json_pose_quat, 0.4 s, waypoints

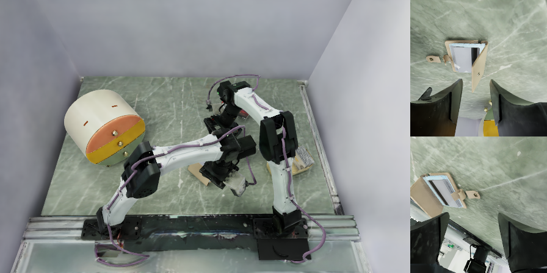R 326 -99 71, -22 33 -92, 47 -78 -40, 79. L 185 -45 100, -1 3 -100, -77 64 2, 44. Camera -180 10 948, 52 -4 -85, -1 -100 4
{"right": {"position": [0.326, -0.099, 0.071], "rotation": [0.195, -0.942, -0.265, 0.064], "gripper": 0.079}, "left": {"position": [0.185, -0.045, 0.100], "rotation": [0.003, -0.422, 0.906, 0.013], "gripper": 0.044}}

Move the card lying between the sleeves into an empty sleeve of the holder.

{"right": {"rotation": [0.195, -0.942, -0.265, 0.061], "gripper": 0.080}, "left": {"rotation": [0.002, -0.421, 0.907, 0.015], "gripper": 0.034}}
